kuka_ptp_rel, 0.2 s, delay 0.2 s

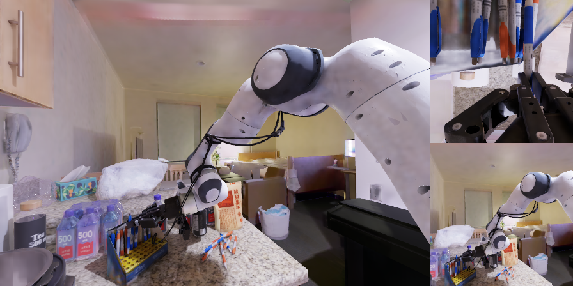R joints -15 31 10 -110 95 116 -144, 696 142 160, 43 87 -23, -90 43 -6, 12. Camera 113 326 417, 70 -71 1, -71 -70 -2

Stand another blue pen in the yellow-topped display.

PTP_REL {A1 -0.09, A2 0.03, A3 0.13, A4 0.03, A5 -0.04, A6 0.05, A7 0.02}
GRIP(0.0)
